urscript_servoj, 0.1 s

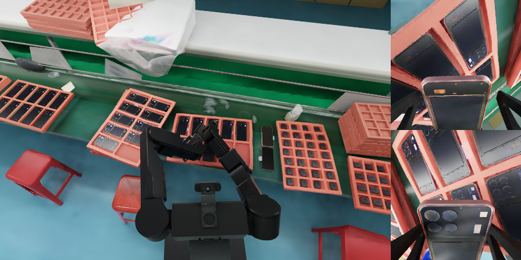R joints -48 -2 37 -69 -62 -71 58, 570 3 133, 33 36 -87, -50 -72 -49, 76. L joints 88 -7 -128 94 -93 -59 52, 493 64 126, 48 25 -84, 51 70 50, 97. Camera -149 40 1312, 54 0 -84, -3 -100 -2
servoj([-0.8390, -0.0287, 0.6511, -1.2098, -1.0904, -1.2435, 1.0173]) # right
rq_move(61) # right
servoj([1.5346, -0.1294, -2.2332, 1.6438, -1.6241, -1.0294, 0.9100]) # left
rq_move(9) # left

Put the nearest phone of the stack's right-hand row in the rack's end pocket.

servoj([-0.8710, -0.0115, 0.6456, -1.1541, -1.1038, -1.2064, 1.0360]) # right
rq_move(164) # right
servoj([1.5285, -0.1931, -2.2311, 1.7593, -1.6230, -1.1130, 0.8901]) # left
rq_move(4) # left
